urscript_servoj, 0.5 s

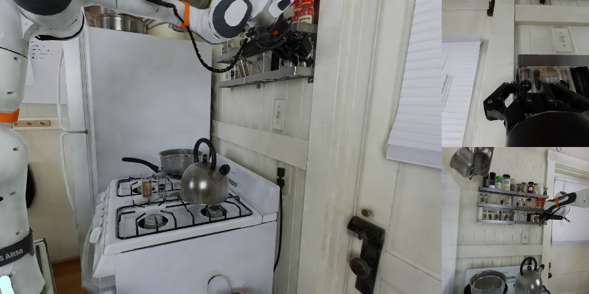R joints 14 11 -34 -90 13 154 -9, 765 -221 523, 79 -22 -58, 27 96 0, 43. Camera 67 -654 390, 63 75 -18, 77 -64 2
servoj([0.2515, 0.1864, -0.5851, -1.5772, 0.2187, 2.6866, -0.1513])
rq_move(129)

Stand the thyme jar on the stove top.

servoj([0.3091, 0.0502, -0.5968, -1.8115, 0.1012, 2.9818, -0.0903])
rq_move(245)
